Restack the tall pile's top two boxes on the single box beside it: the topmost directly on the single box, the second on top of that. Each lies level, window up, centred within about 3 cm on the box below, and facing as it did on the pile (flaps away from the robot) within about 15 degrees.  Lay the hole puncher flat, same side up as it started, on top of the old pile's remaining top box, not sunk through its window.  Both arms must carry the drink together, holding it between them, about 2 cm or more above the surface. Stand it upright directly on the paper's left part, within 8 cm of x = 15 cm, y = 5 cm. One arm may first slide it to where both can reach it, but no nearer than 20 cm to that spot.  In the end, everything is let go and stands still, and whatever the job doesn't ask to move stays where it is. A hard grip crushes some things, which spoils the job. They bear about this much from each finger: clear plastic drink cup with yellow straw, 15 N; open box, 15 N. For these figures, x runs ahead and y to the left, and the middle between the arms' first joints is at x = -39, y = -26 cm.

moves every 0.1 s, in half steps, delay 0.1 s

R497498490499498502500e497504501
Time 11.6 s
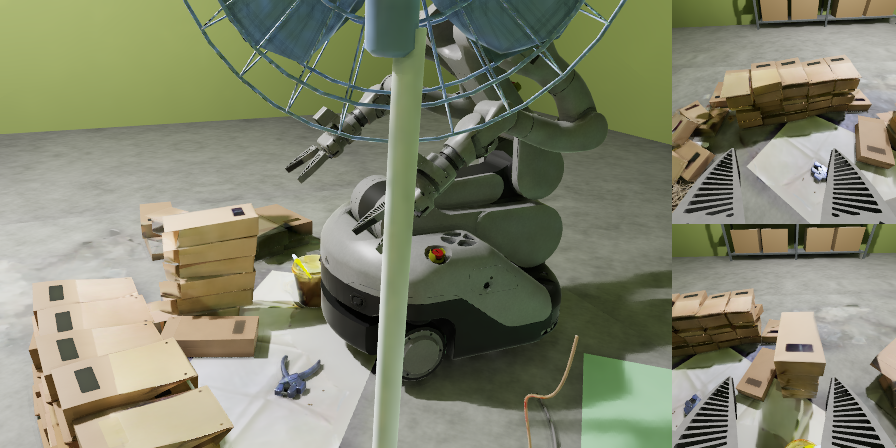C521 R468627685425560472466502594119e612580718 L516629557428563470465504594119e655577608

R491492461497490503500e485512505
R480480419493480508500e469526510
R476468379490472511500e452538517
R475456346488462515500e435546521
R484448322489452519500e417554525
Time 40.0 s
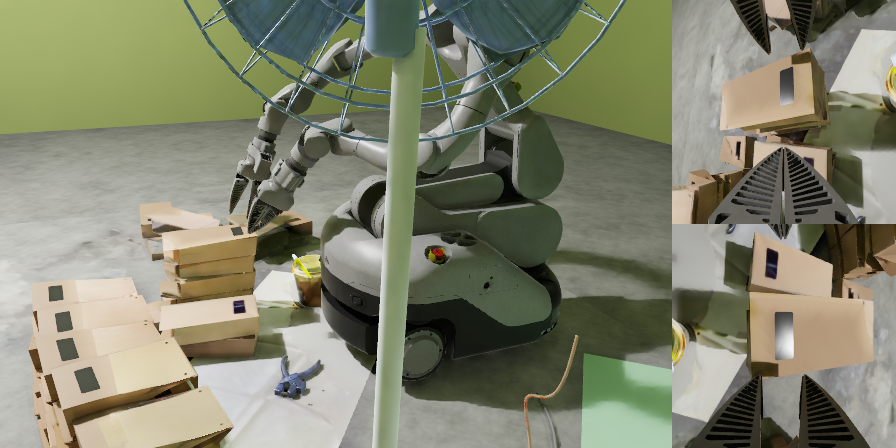C521 R425662697464593488411462473049e515557761 L438659654443581517582553524000e547584587

R496502516499500502500 L497502514501500498500
R497504514e512504507 L495500513
R499504515e511506504 L494500511
R509514516 L495500509
R506510513 L495498507
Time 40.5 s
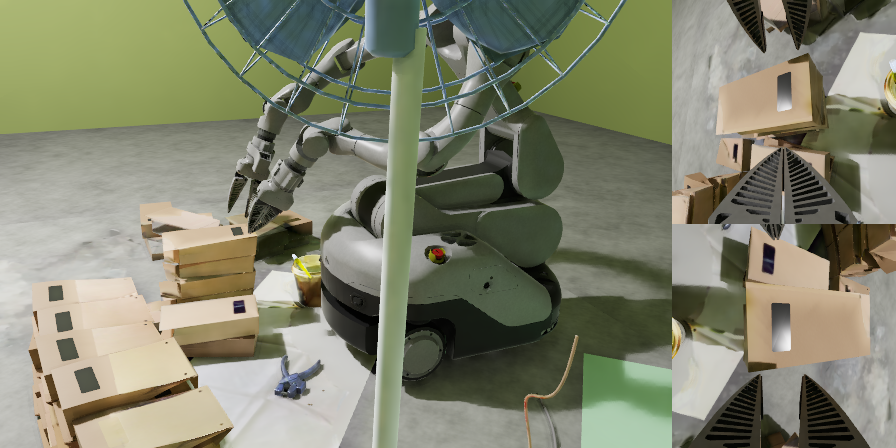C521 R424662700464592487411462474049e516556762 L438660657444581517582551524000e545584589

R498502512 L495498509
R496500511 L495498509
R496502511500498500500 L497500509
R497502509 L497500509
R498502510 L497500509
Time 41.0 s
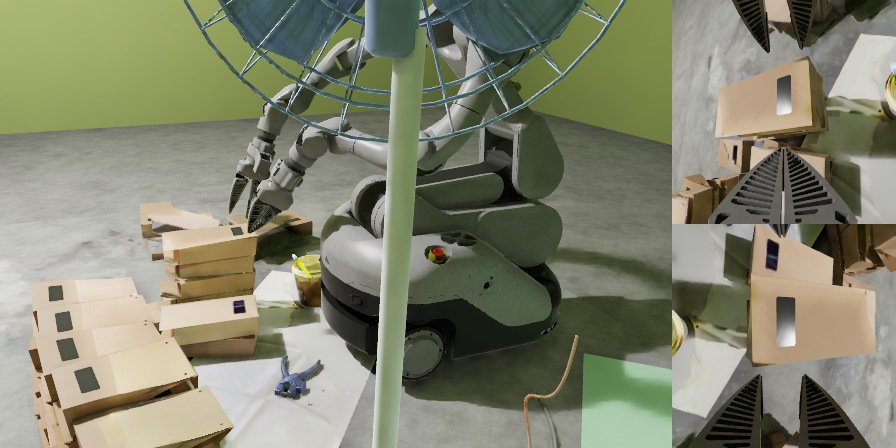C521 R424663702464592487412462473049e517556763 L437661659444581517582551524000e545583591

R498502510 L497500509
R498502512 L496500511
R498502512e511506504 L496500511
R499500508e511508504 L495498507
R512512507 L497496503
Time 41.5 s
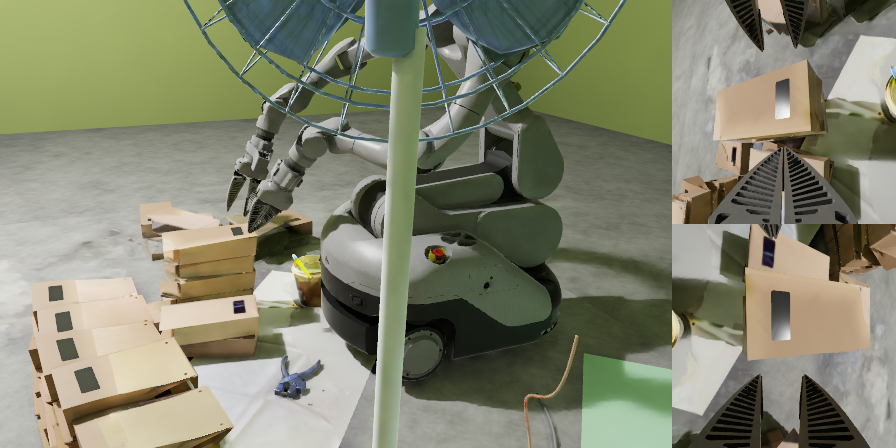C521 R422662704463592487412461473049e517556763 L437661661444581517582551524000e544583593

R509510503 L497496501
L497496501
L496498501
hold
hold
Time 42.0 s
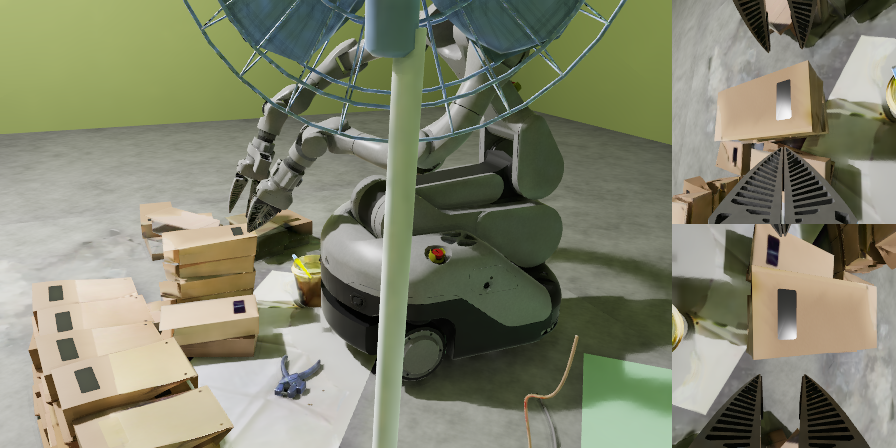C521 R423663704464592487412462473049e518557763 L437661661444581517582552524000e544583593

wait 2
R501512498499500502500 L499512504
R502522494 L498522506
R505530493 L500530506503500499500
R504534495 L502532507
R504532495 L502532505
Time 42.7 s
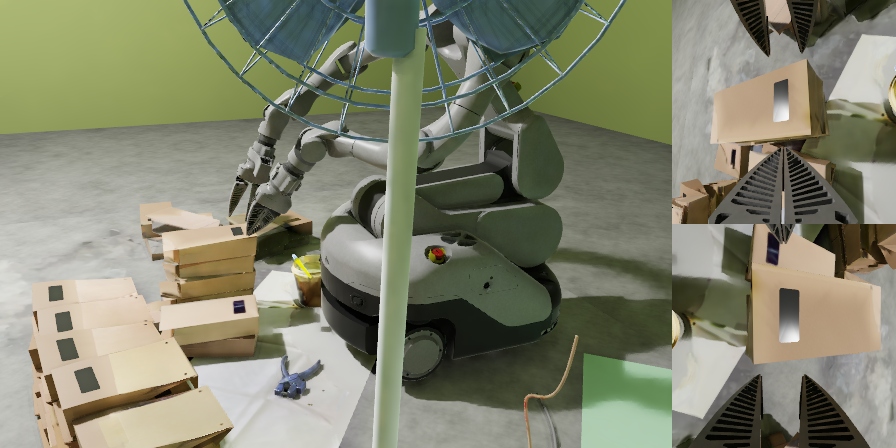C521 R423668703463592487412461473049e518560762 L436666662444581518582552524000e544583595

R505532491 L501530509
R507532488 L499530508
R507530488 L500528511
R506520494 L502520507
R506510496e510516495 L502510507
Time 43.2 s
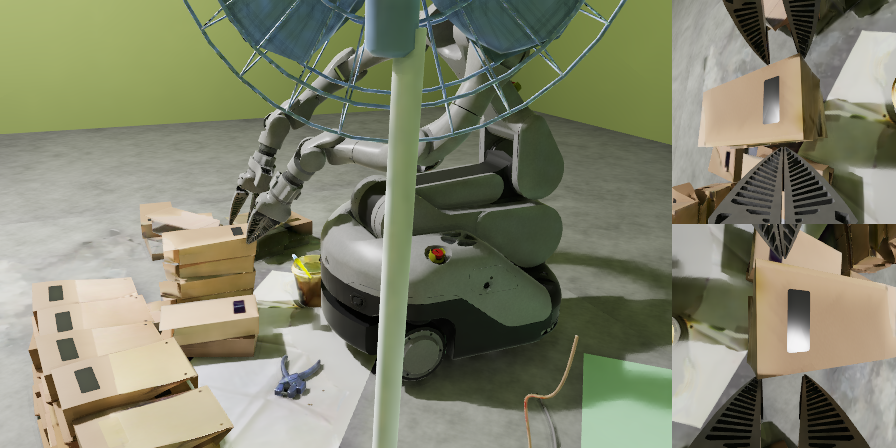C521 R424674701463592486412461473049e518564760 L436672664444581518582552524000e544584598

R504504495e510516495 L499504508
R511508493 L498502510
R509506493 L497500509
R503500492 L495500509
R503500491 L495498509
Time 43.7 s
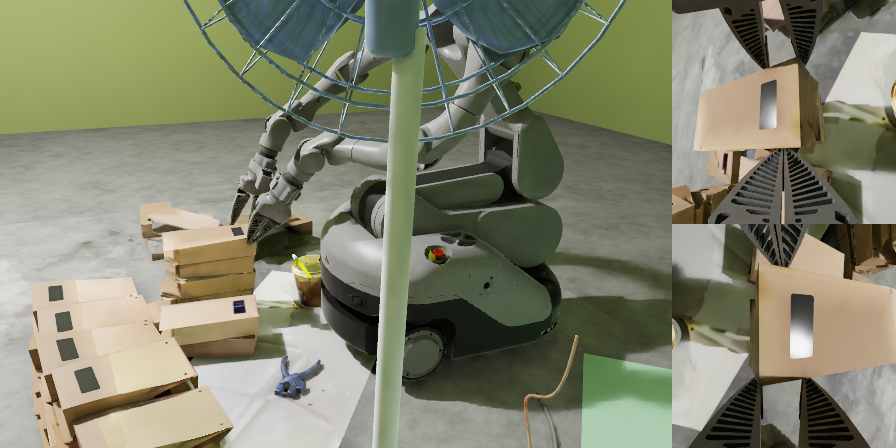C521 R424675700463592487412461473049e519566759 L435673666444581518582551524000e544583600

R503498492 L498496506
R503498492 L499496504
R503496492 L499494502
R503492492 L499492502
R503480492 L499480502
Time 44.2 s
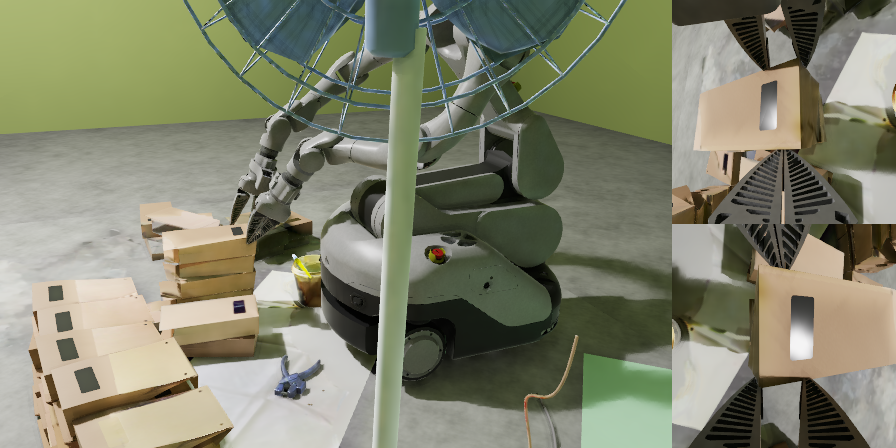C521 R425674700463592488412461473049e519566759 L435672667444581518582551524000e543582600

R501470492 L499470502
R501466492e505494508 L497466501e488490487
R501466492e506496506 L497466501e486488486
R509474493 L497466501
R508486495 L501480504
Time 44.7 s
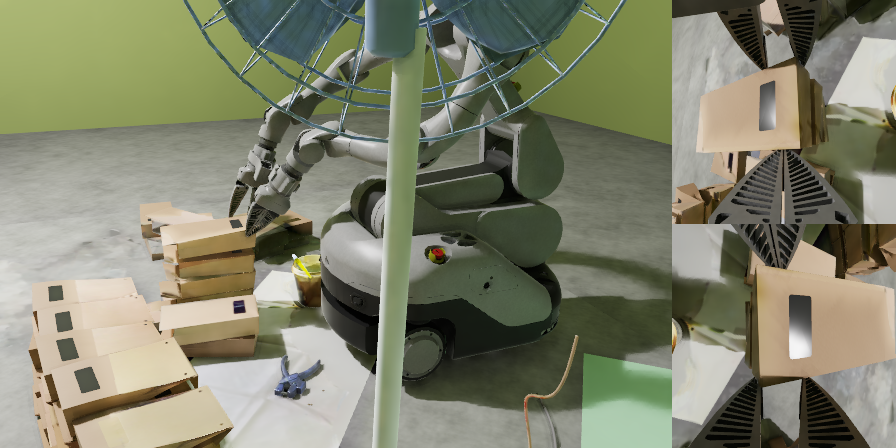C521 R424667699463592487412461473049e520564760 L435665666444581518582551524000e542581598

R504494495 L501492504
R506500494 L501498503
R505500493
R505500493
R503498492
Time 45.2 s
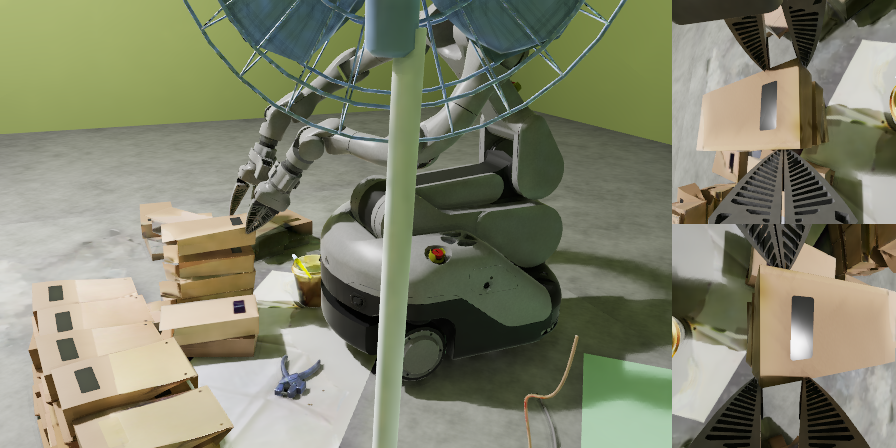C521 R424666700463592488412461473049e519564760 L435664667444581518582551525000e541581597

R503498492
R503498492
R502500494
R502500494
R502498494
R502498494
R502500494
R502500494
R504494482 L501492492
R506490472 L502488482
R504486465 L501486475
R504486465 L501486473
R504486465 L503486474
R505490463 L502488471
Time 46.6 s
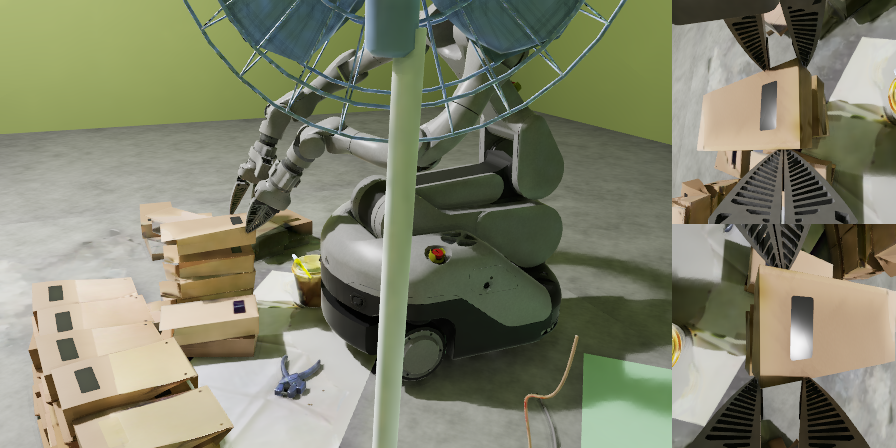C521 R425663694463592488412461473049e518565758 L436661661444581518582551524000e542581592

R505494462 L502494471
R505496462 L503496469
R507496462 L505496470
R507496462e499522480 L504496472
R507496464e499522480 L504498472
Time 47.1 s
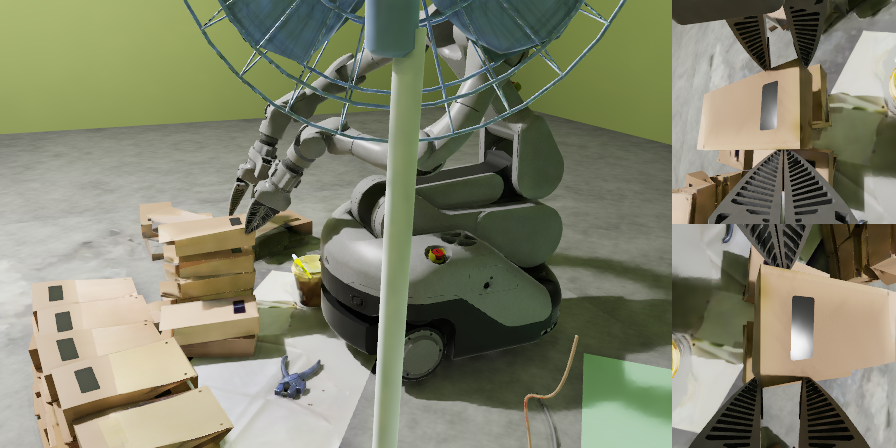C521 R426662686463592487412461473049e517568755 L436660653444581518582552524000e544582586

R509500463 L506498472
R509502476 L505500485
R507500475 L505502485
R506502470 L505504481
R507502464 L507504475
